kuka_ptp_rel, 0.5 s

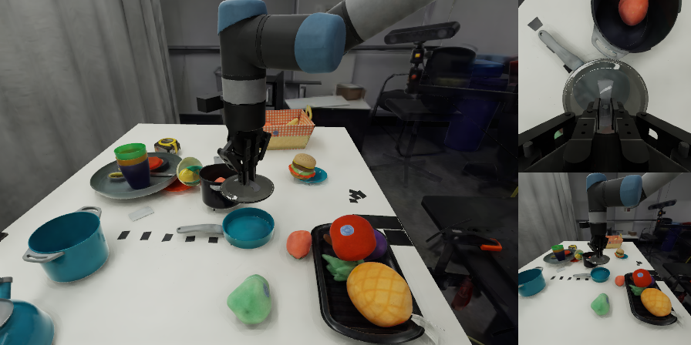R joints -207 -66 99 -122 -89 10, 598 -150 141, -1 1 -100, -60 -80 -1, 12. Camera 547 338 427, 5 -87 -50, -100 -6 0

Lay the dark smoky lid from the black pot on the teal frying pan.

PTP_REL {A1 0.65, A2 -0.36, A3 1.68, A4 -1.36, A5 -0.23, A6 0.64}
GRIP(0.0)
